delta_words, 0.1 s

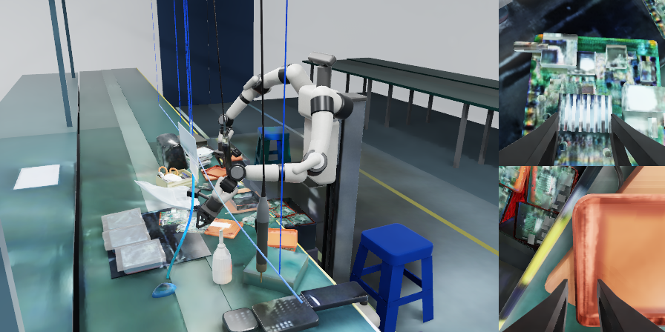R -139 814 2236, -1 100 1, -59 1 -81, 25. L -185 777 1492, -53 83 14, 26 1 96, 41. Camera 848, 0 34 94, 100 0 0

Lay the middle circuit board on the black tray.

R right 1 up 13 near 2 tipaway 0 open 1 L left 50 down 5 away 26 tipaway 1 ccw 15 tipleft 1 close 41
